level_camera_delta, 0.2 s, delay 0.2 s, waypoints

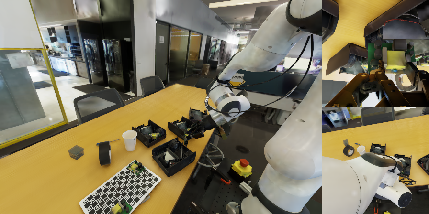R 181 467 624, -70 70 11, -15 0 -99, 35. Camera 603, 2 42 91, 100 -4 0

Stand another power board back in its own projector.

R501515499500500499466
